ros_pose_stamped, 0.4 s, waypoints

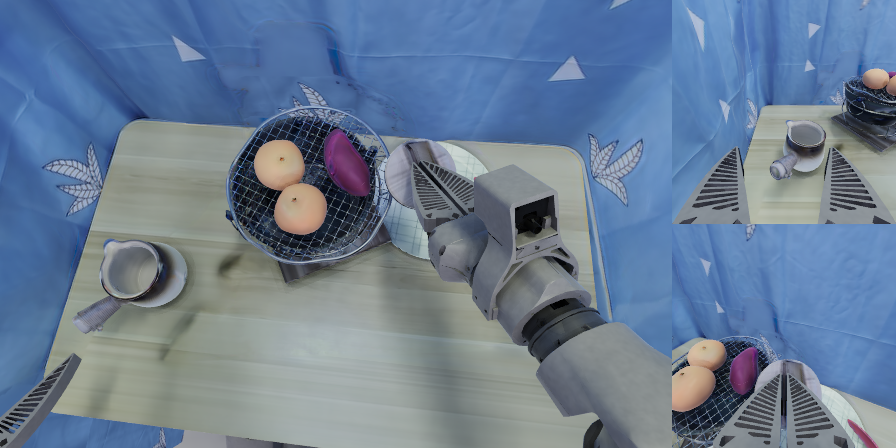R 512 -128 252, 77 36 -53, 41 -91 -1, 4. L 230 381 185, 90 0 -44, 0 -100 0, 118. Base. Camera 301 -57 679, 29 7 -95, 10 -99 -5
right_pose: {position: {x: 0.5115, y: -0.1284, z: 0.2516}, orientation: {x: -0.855, y: -0.183, z: -0.473, w: 0.108}}
right_gripper: {position: 0.0036}
left_pose: {position: {x: 0.2296, y: 0.3812, z: 0.1850}, orientation: {x: -0.847, y: 0.001, z: -0.531, w: 0.000}}
left_gripper: {position: 0.1183}
base: {forward: 0.0000, left: 0.0000, turn_left: 0.000}

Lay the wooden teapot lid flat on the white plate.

right_pose: {position: {x: 0.5607, y: -0.1877, z: 0.1942}, orientation: {x: -0.889, y: -0.121, z: -0.437, w: 0.064}}
right_gripper: {position: 0.0000}
left_pose: {position: {x: 0.2295, y: 0.3813, z: 0.1850}, orientation: {x: -0.847, y: 0.001, z: -0.531, w: 0.000}}
left_gripper: {position: 0.1199}
base: {forward: -0.0001, left: 0.0001, turn_left: 0.000}
